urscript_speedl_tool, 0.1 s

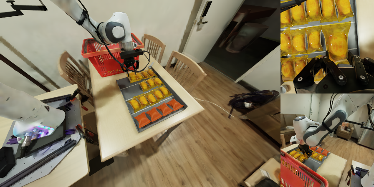R -67 429 512, 12 96 -27, -94 2 -33, 52. Camera 575, 0 80 61, 100 1 0

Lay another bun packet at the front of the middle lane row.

speedl(in_tool([-0.011, -0.007, 0.186, -0.01, 0.00, 0.03]), a=5)
rq_move(106)
